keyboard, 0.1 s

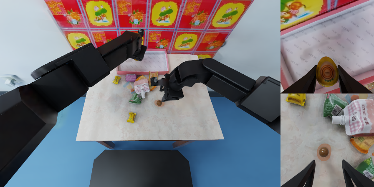R 111 492 272, -35 94 0, -7 -3 100, 49. L -8 492 501, 12 93 35, 94 1 -35, 37. Base. Camera 557, 1 87 49, 100 -2 0

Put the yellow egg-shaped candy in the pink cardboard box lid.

R> f9 L> d1 f10 w1 x37
